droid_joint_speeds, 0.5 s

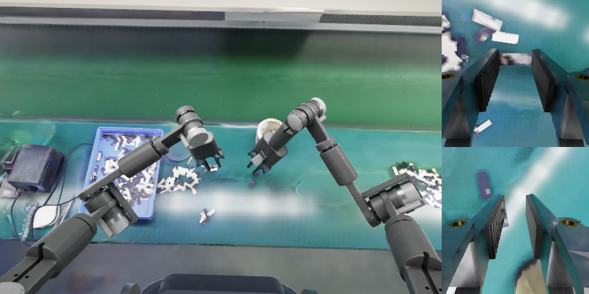R joints -39 81 52 -75 49 102 -90, 518 -106 66, 0 26 -97, 76 63 17, 20. L joints -135 -101 145 -75 -38 97 -79, 524 34 61, 0 -22 -98, 30 -93 21, 31. Camera 20 2 1193, 45 1 -89, 3 -100 1

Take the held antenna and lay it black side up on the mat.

[-0.31, -0.17, 0.33, -0.23, 0.35, -0.20, 0.12, 0.71, 0.18, 0.29, -0.16, -0.40, -0.26, -0.27, 0.22, 1.00]
